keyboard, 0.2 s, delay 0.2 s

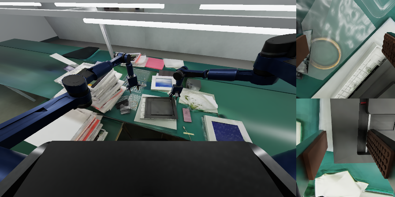R 256 670 532, 0 100 0, -100 0 3, 45. L -142 604 580, 1 100 0, 88 -1 48, 75. Base. Camera 721, 0 78 63, 100 1 0

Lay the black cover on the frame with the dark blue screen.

R> f2 z2
